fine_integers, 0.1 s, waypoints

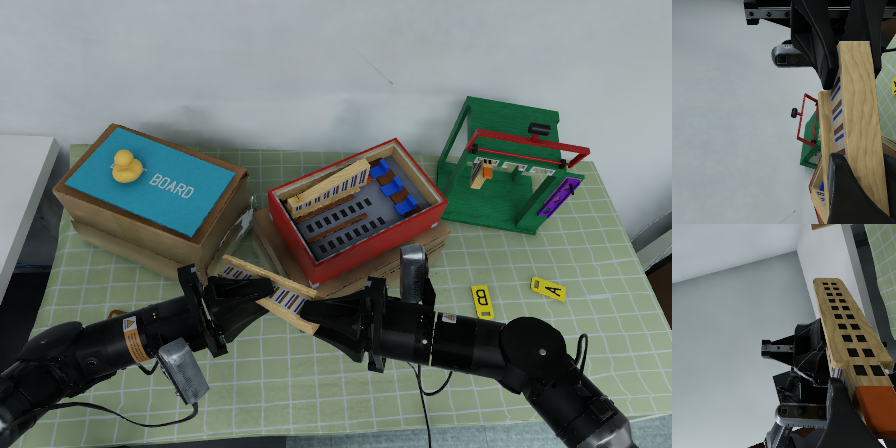R 176 -18 353, 22 95 -23, -31 -16 -94, 18. L 207 42 333, 36 -93 4, -30 -15 -94, 18. Camera 5 2 849, 51 -7 -86, 1 -100 9
17647,-1763,35296,-17484,4439,300,1784,20682,4230,33346,-7539,20303,-22496,1795

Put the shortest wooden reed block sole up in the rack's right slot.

17609,-1793,35287,-17467,4458,267,560,20682,4230,33346,-7707,20328,-22483,4568
